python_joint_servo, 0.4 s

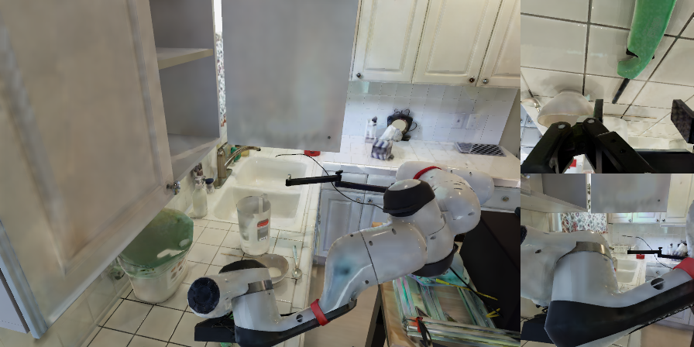R joints -103 -78 116 -74 29 102 104, 588 275 107, 4 -66 -75, 99 11 -4, 67. Camera 375 924 856, 17 -88 -44, -98 -19 0
arm.servo_j([-1.797, -1.367, 2.018, -1.288, 0.504, 1.776, 1.823])
arm.gripper.move(0.067)

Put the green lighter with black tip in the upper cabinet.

arm.servo_j([-1.901, -1.464, 2.041, -1.071, 0.523, 1.673, 1.963])
arm.gripper.move(0.066)
